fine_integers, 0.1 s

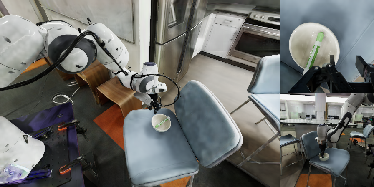R 668 68 113, 2 -18 -98, -26 95 -18, 45. Camera 349 -415 849, 30 64 -71, 90 -44 -2
66845,6845,11319,4159,-30962,2801,4504

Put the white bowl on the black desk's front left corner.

66838,6234,11371,4269,-30796,3105,4524
